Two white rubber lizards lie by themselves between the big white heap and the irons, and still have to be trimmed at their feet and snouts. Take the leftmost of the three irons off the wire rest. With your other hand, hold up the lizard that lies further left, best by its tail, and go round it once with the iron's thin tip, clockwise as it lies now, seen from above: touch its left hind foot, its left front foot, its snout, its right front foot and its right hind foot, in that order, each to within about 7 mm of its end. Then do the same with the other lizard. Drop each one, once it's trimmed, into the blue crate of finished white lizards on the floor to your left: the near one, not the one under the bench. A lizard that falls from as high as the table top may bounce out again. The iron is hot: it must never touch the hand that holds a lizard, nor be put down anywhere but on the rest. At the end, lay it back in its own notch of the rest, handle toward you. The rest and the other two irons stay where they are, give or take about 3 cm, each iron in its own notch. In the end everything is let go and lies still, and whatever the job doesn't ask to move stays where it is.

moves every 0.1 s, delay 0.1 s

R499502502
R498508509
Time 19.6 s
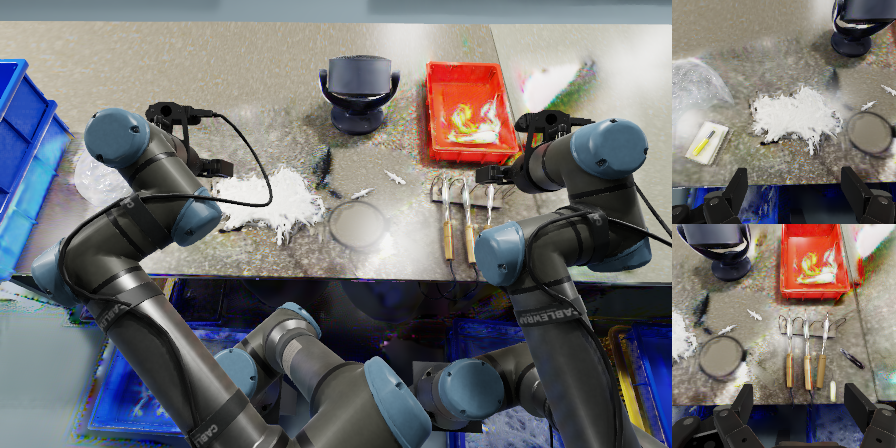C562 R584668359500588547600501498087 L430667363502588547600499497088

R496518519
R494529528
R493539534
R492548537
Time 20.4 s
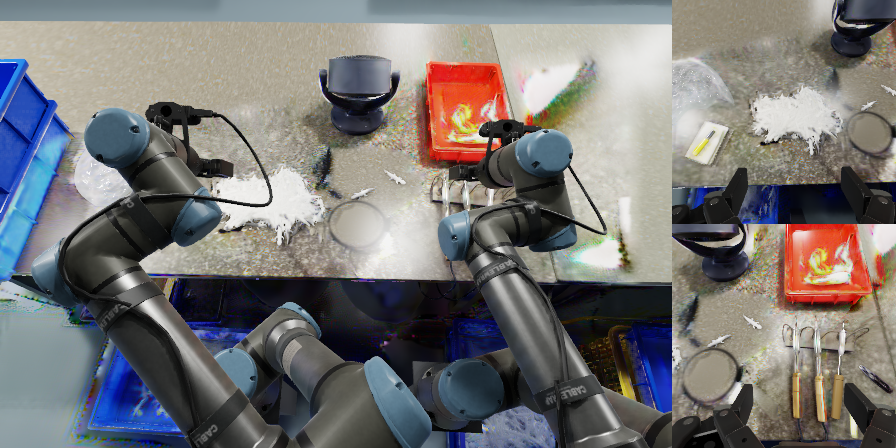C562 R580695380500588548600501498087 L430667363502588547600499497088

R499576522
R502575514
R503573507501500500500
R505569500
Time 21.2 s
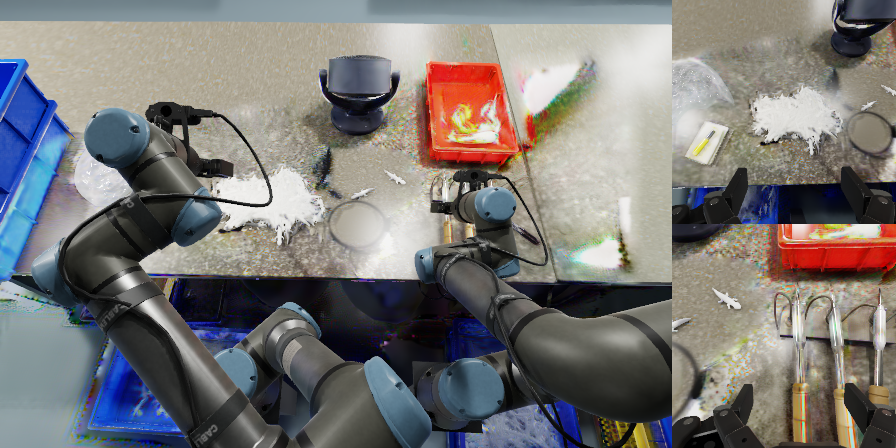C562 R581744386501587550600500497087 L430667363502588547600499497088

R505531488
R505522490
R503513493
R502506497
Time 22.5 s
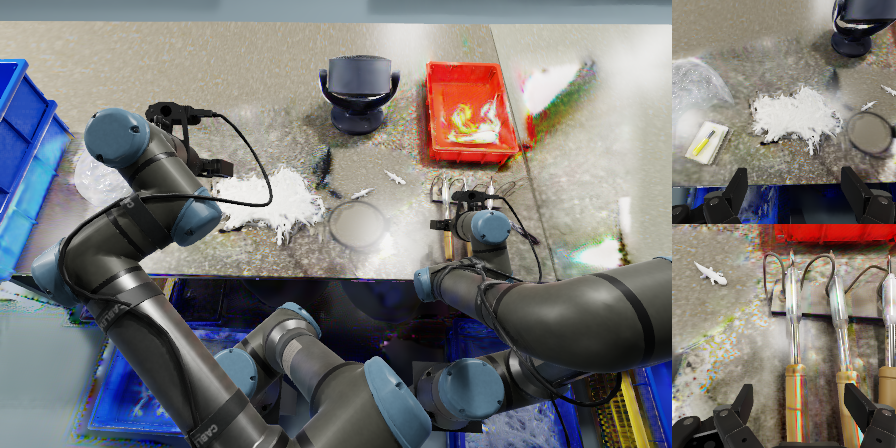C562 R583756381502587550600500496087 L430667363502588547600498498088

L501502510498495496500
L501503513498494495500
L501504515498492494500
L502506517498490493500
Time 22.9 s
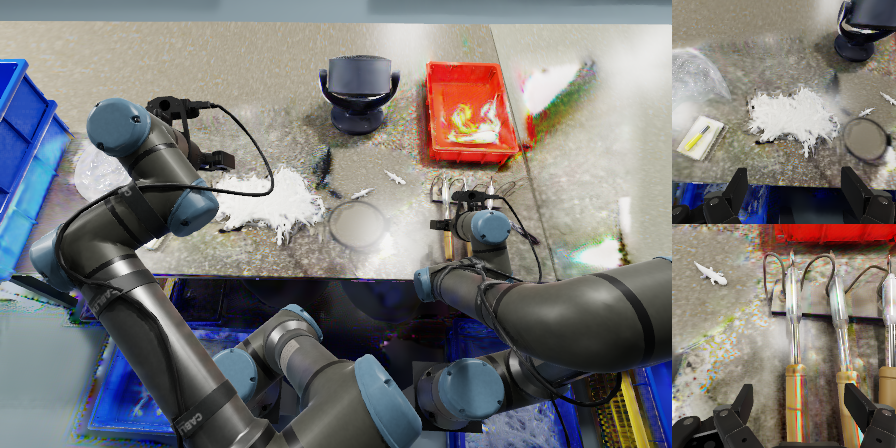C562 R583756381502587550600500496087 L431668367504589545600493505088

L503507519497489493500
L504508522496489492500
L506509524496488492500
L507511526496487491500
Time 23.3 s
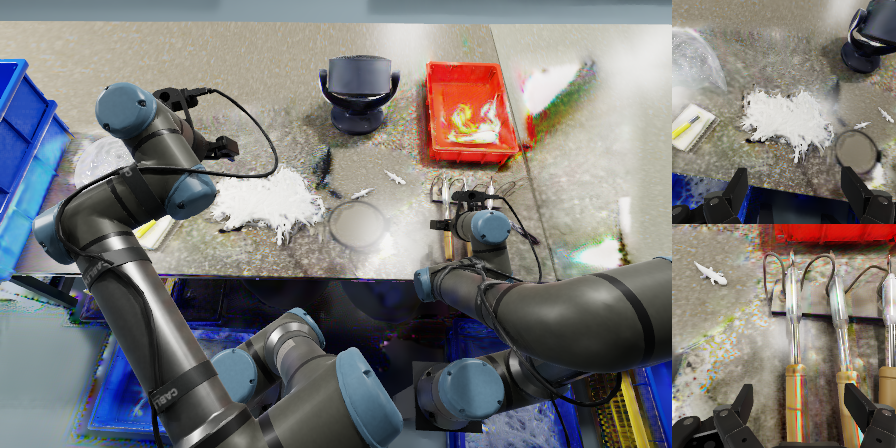C562 R583756381502587550600500496087 L432671374506590542597485519088

L509513528495485491500
L511515530494485491500
L514517532494484491500
L516519532493483492500
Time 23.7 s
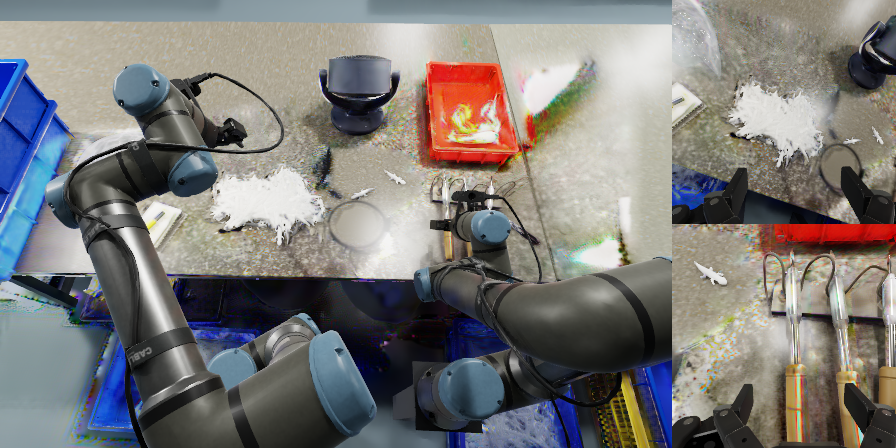C562 R583756381502587550600500496087 L435676384509592538590476537088

L518522533493482492500
L521524534493482492500
L524527535493481492500
L527528534492481493500
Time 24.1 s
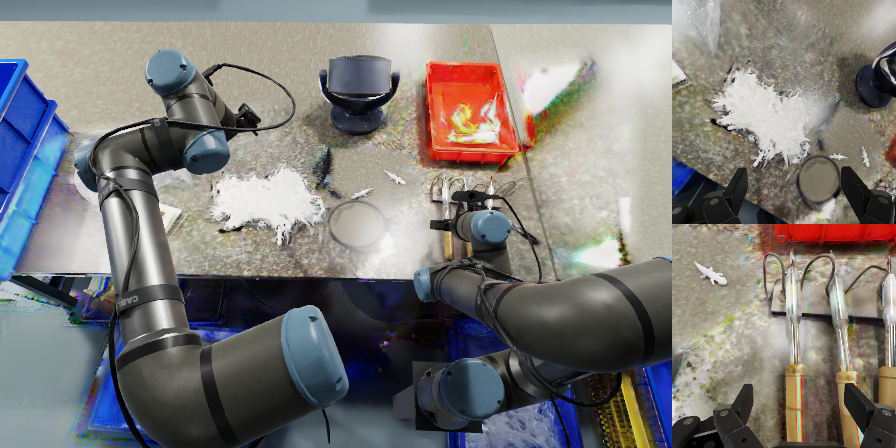C562 R583756381502587550600500496087 L442684396511594532576471558088

L530530533492481494500
L533532533492481494500
L536535532492480495500
L538537530492480496500
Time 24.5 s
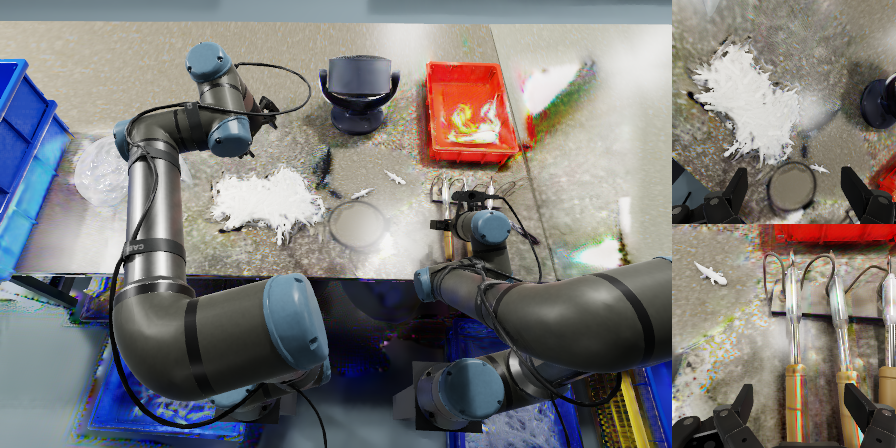C562 R583756381502587550600500496087 L453695407512596525557473578088

L541539528492480497500
L543539526492480497500
L544541524492480497500
L545542521493480498500
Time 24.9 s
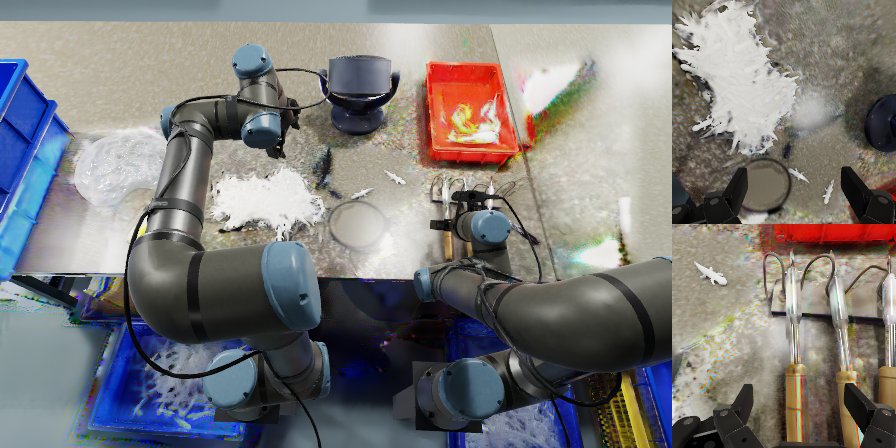C562 R583756381502587550600500496087 L468709417510598518534480592088

L546543518493481499500
L547543515493481500500
L547544512493482500500
L546543509494482500500
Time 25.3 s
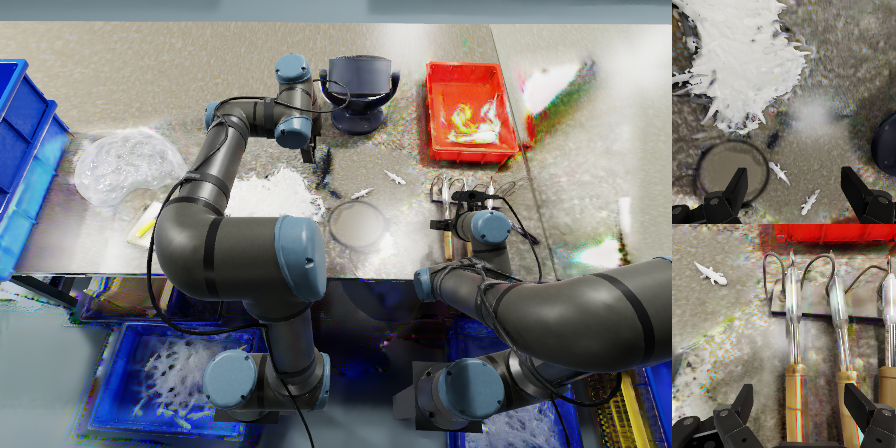C562 R583756381502587550600500496087 L485724423508599511511488599088

L546542507495483501500
L544541504495483501500
L543540502496484502500
L540539500496485501500
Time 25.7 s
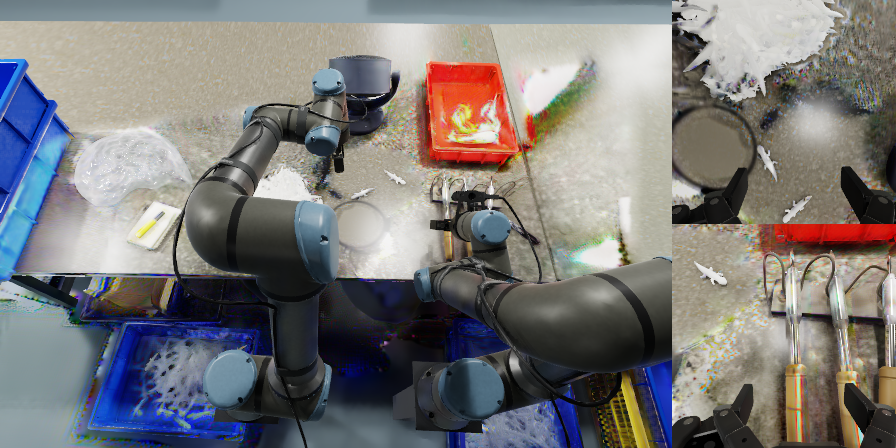C562 R583756381502587550600500496087 L503741425505600505486496599088

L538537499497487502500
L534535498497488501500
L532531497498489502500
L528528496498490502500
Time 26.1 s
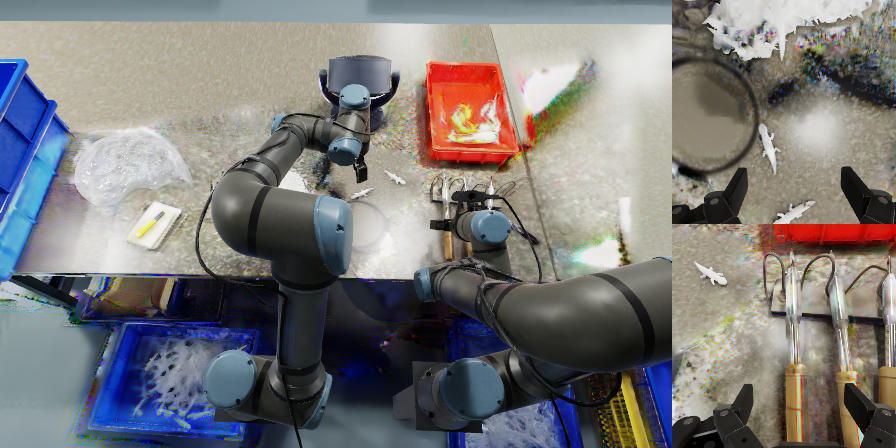C562 R583756381502587550600500496087 L514752424503600502472498596088

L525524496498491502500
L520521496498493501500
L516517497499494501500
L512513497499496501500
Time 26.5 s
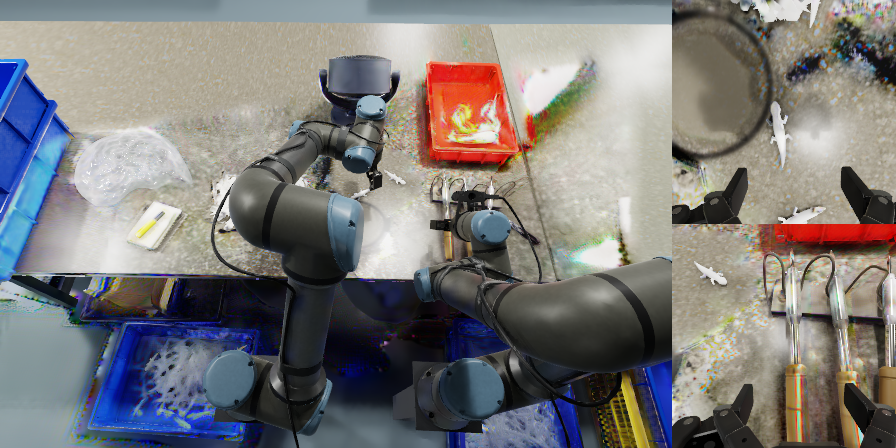C562 R583756381502587550600500496087 L523761423501600500462500593088

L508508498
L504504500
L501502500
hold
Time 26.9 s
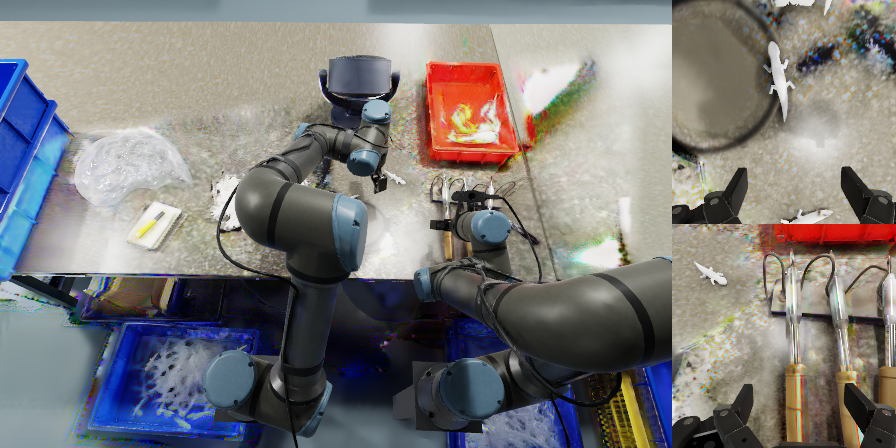C562 R583756381502587550600500496087 L525763422500600500460500592088

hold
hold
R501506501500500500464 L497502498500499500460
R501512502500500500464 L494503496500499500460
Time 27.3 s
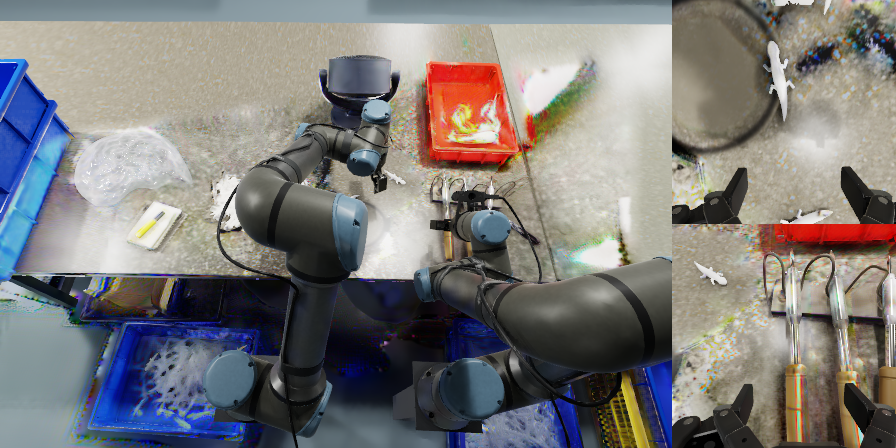C562 R583756381502587550600500496087 L525763422500600500460500591087

R501513502500500500465 L492503495500498500460
R501513502500500500481 L492501496501498500460
R502513502 L491501496501498500475
R502513502 L492501496501499500483
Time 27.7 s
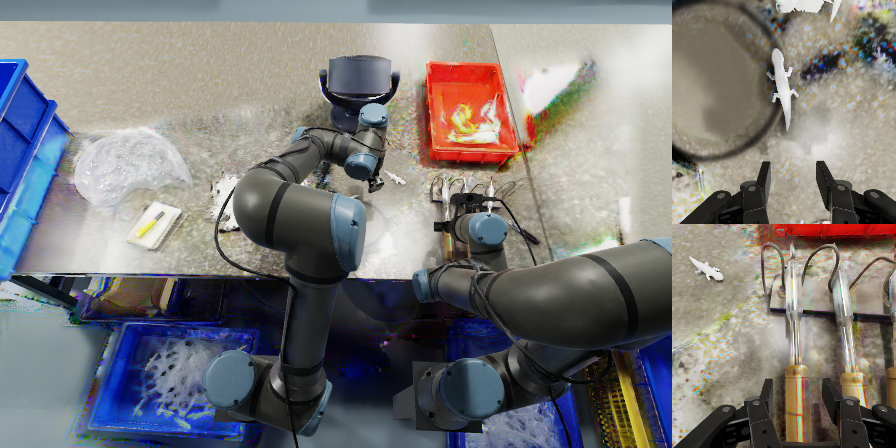C562 R583761382502587550600500496052 L523765420500600500458500591041

R501513501 L491501497500499500495
R501514500 L491502496500498500500
R501513499 L492501497
R501510500 L492501496
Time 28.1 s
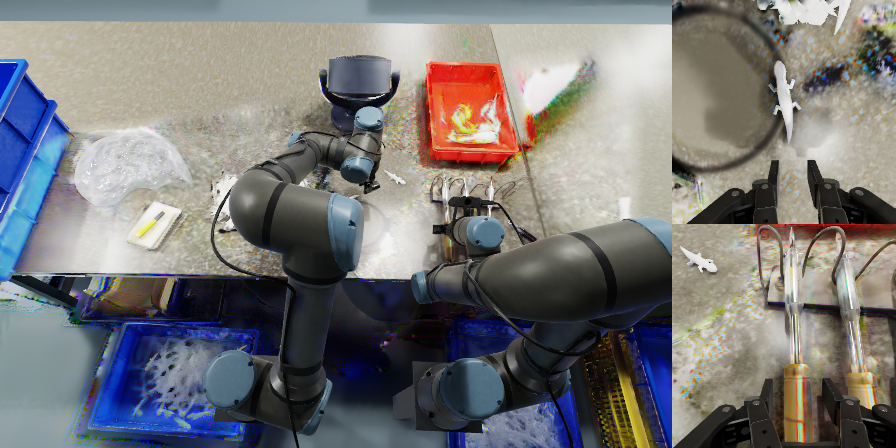C562 R584766382502587550600500496052 L520766419500600499456500590030

R500508500 L491501495500498500500
R500506500 L488503494
R500502500 L488503494501497500500
L488503494
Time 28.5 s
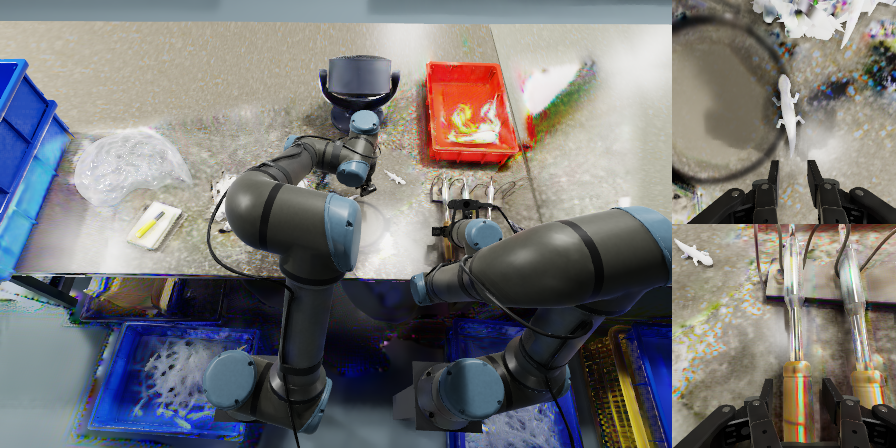C562 R584768382502587550600500496052 L517768417500600499454500589030

L488503494501497500500
L492506497
L496510499
L499510501
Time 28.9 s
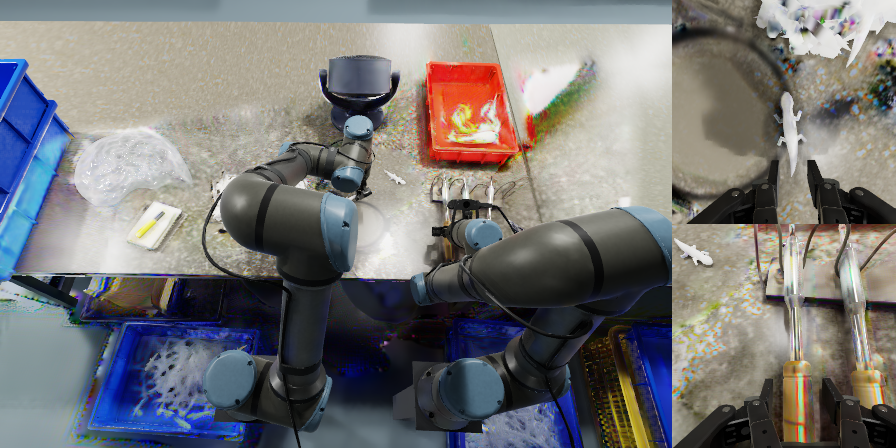C562 R584769382502587550600500496052 L514770415500600500452500588030

L499509500
L499505500
L499502500
R500500500500500500460 L499501500500500500470
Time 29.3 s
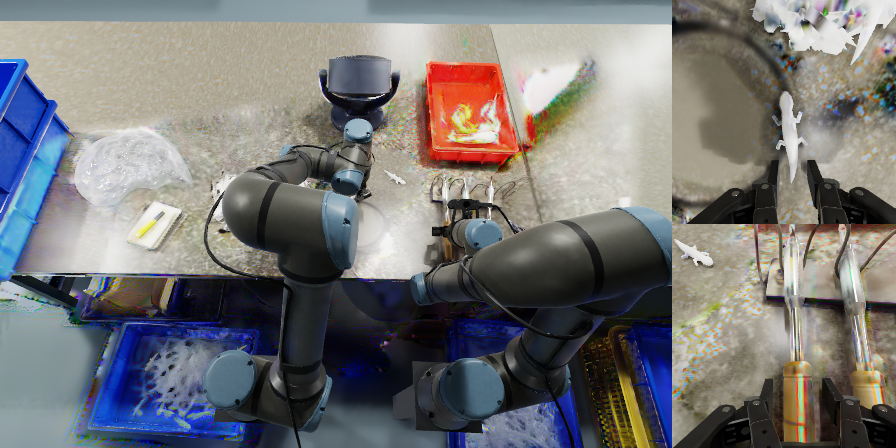C562 R584768382502587550600500496052 L514772415500600500452500588030

R500500500500500500460 L499500500500500500470
R500500500500500500460 L499500500500500500471
R500500500500500500464 L499500500499500500487
R500500500500500500471 L499500500500500500495
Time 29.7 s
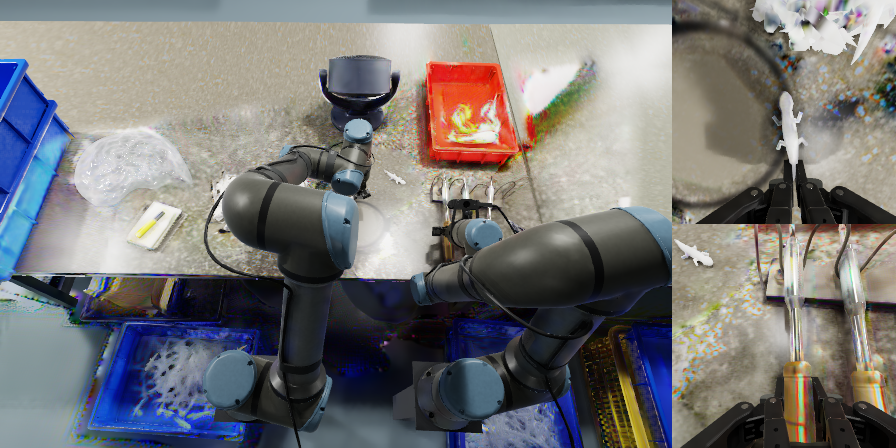C562 R584768382502587550600500496029 L514772415500600500452500588006

R500500500500500500471 L500500500500500500495
R500500500500500500471 L500500500500500500495
hold
hold
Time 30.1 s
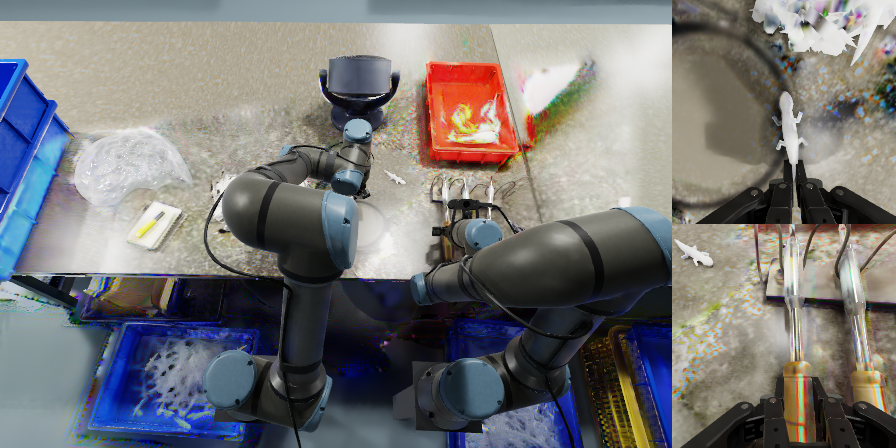C562 R584768382502587550600500496029 L513772415500600500452500588006

hold
hold
R500494500 L500494500
R500488500 L500488500
R500489500 L500489500
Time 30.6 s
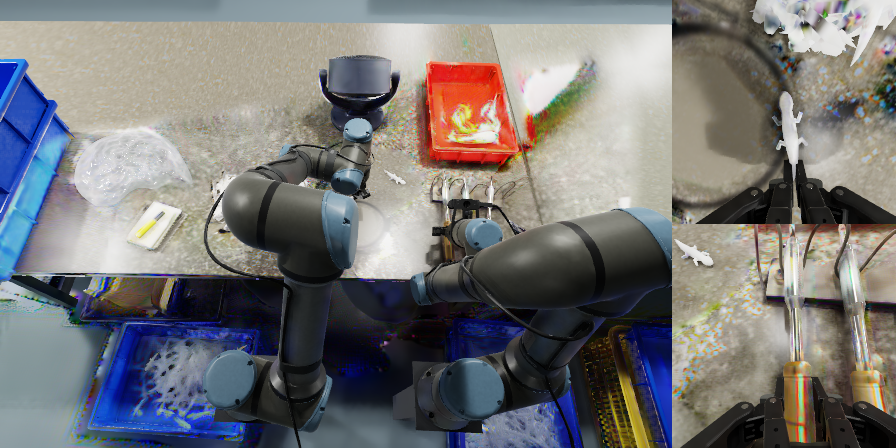C562 R584767382502587550600500496029 L513772415500600499452500588006

R500489500 L500487501
R500488500 L500486501
R500483500 L500481500
R500483500 L500481500
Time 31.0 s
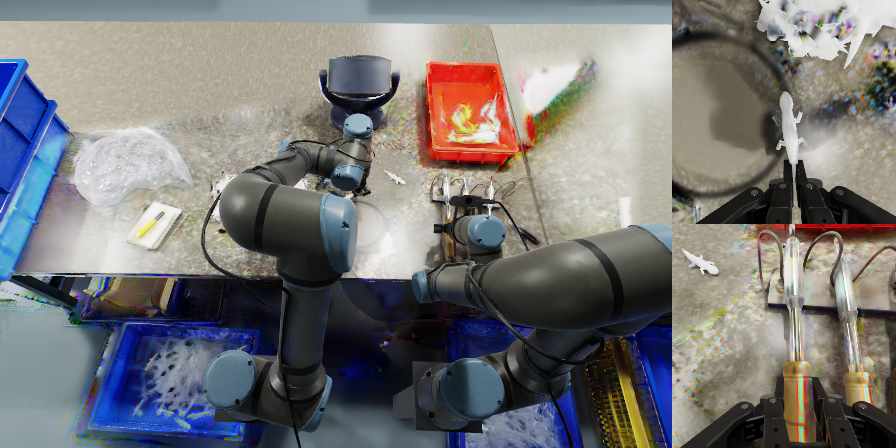C562 R584763382502587550600500496029 L513767415500600499452500588006

R500483500 L500481500
R500483501 L500481501
R500487501 L500485501
R500487501 L500484501
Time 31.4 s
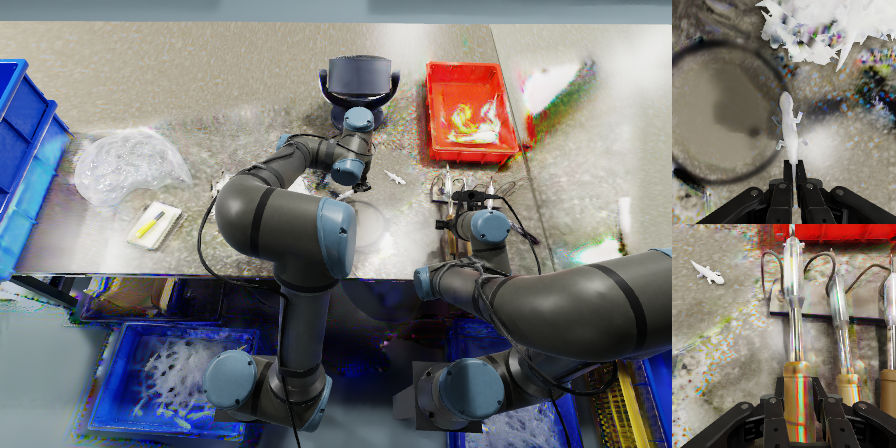C562 R584757382502587550600500496029 L513762415500600499452500588006

R500487500 L500484500
R500483500 L500480500
R500483500 L500481500
R500483500 L500481501
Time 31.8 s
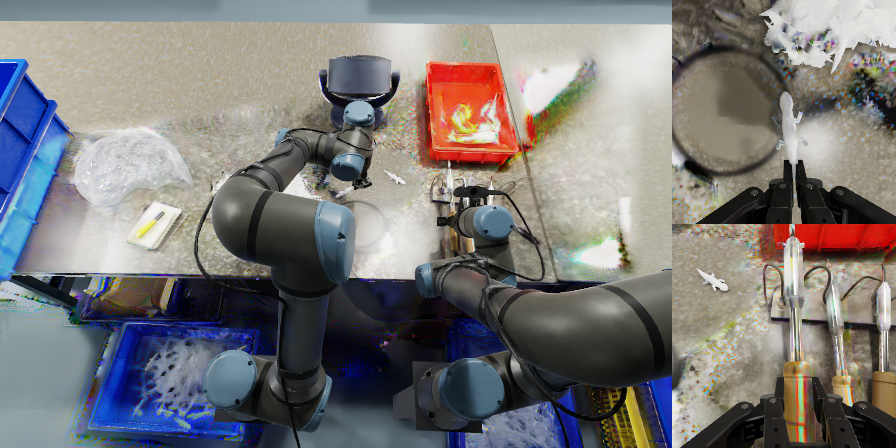C562 R584752382502587550600500496029 L513756415500600499452500588006

R500483501 L500481501
R500485501 L500483500
R500491501 L500489500501479500495
R500497500 L500495500501459500495
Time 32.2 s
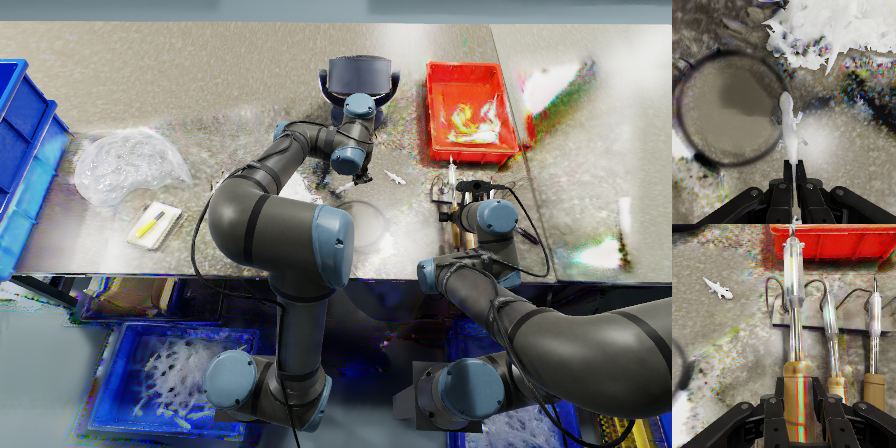C562 R584746382502587550600500496029 L513751415500600499450500587006

L500498500501443500495
L500498500500443500495
L501498499500464500495
L501498500500484500495
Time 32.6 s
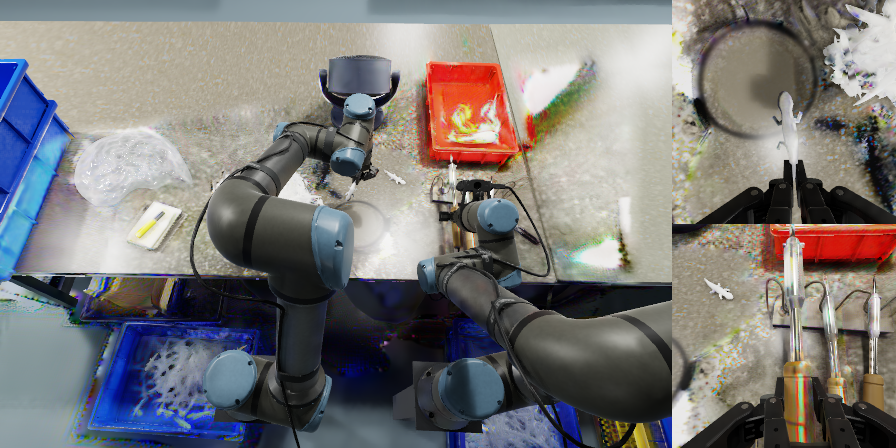C562 R584746382502587550600500496029 L513750415500600500408500540006

L501498499
hold
hold
hold
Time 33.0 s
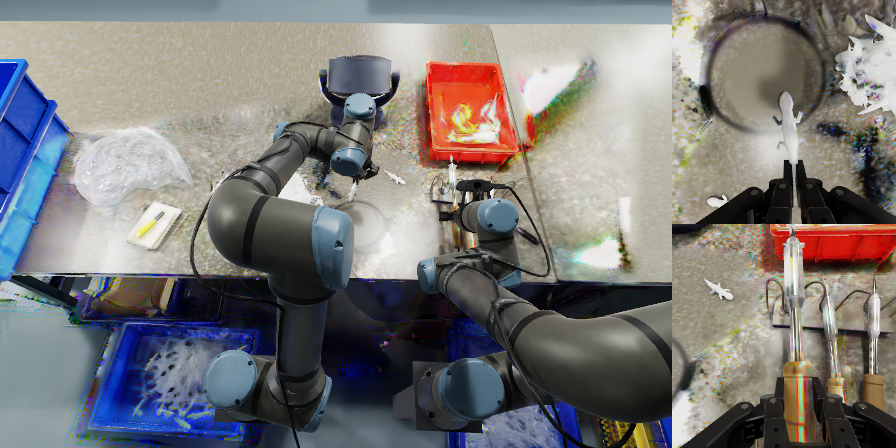C562 R584746382502587550600500496029 L513750415500600500406500534006

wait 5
L501501500499499499495
L504502499495494497495
L509504499489487494495
L512506498483479493495
L516505497478474492495
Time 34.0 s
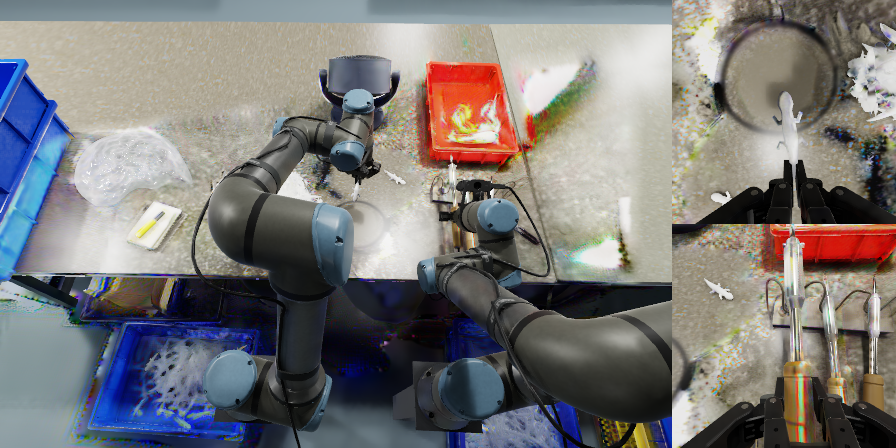C562 R584746382502587550600500496029 L516750414505600492403506524006

L518501496474470492495
L519496496471467493495
L518491497470465495495
L518487499470466497495
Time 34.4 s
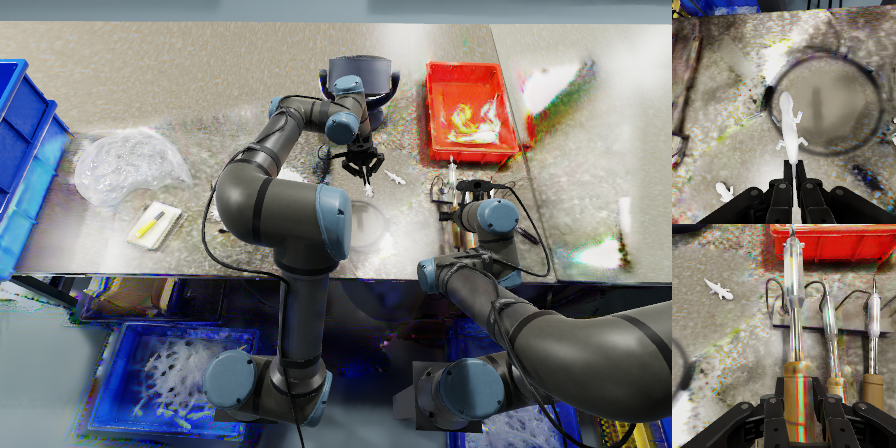C562 R584746382502587550600500496029 L522749413522591465403516482006

L516485502471469498495
L513486503474474499495
L509488504479480500495
L506493503487487500495
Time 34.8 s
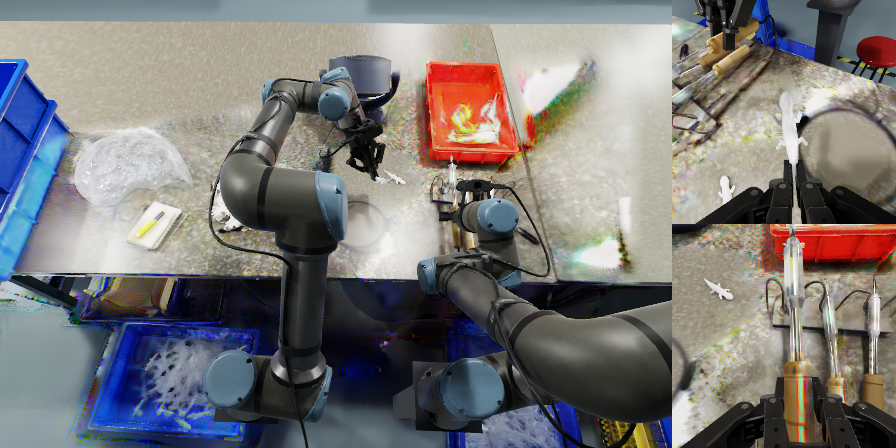C562 R584746382502587550600500496029 L528743413540575447417505444006

L502497502494494500495
hold
L499502500
L499502501
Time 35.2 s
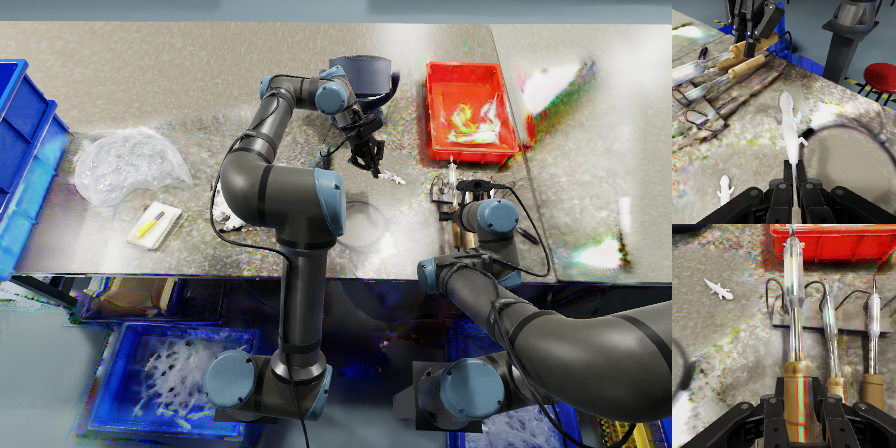C562 R584746382502587550600500496029 L529741413544571445422500438006

L499502501
L499502500
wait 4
R500500500500499500490
R499500500499495499490
R497500500497490498490
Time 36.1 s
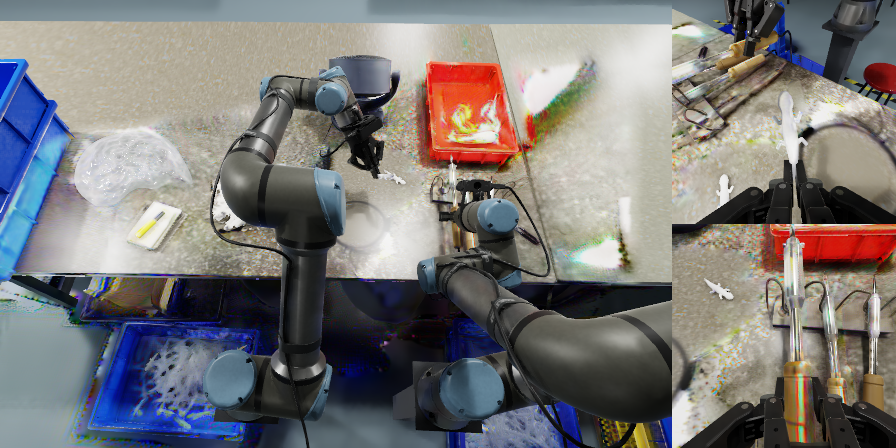C562 R584746382501587550600499498029 L529742413544571445422500438006

R495500500495486497490
R494500500494482497490
R493500500494479497490
R493498499494476498490
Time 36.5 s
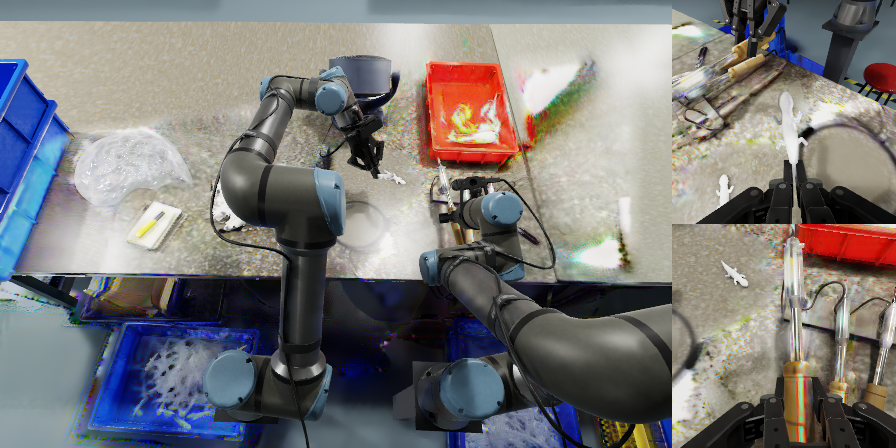C562 R582746382496589544599497516029 L529742413544571445422500438006

R492496499495475499490
R492495498496474499490
R492494498497474500490
R492492498497475501490
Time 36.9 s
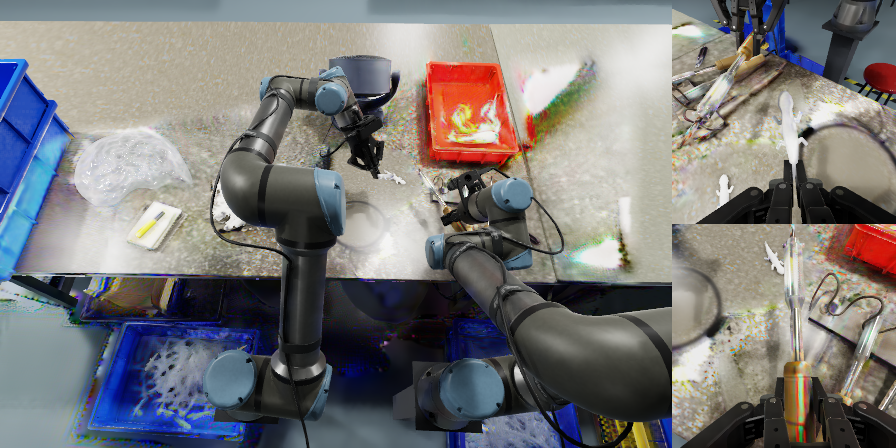C562 R579745381485592536589497546029 L529742413544571445422500438006

R493491498498477502490
R494491498499479502490
R496492498500483502490
R497493500500487501490
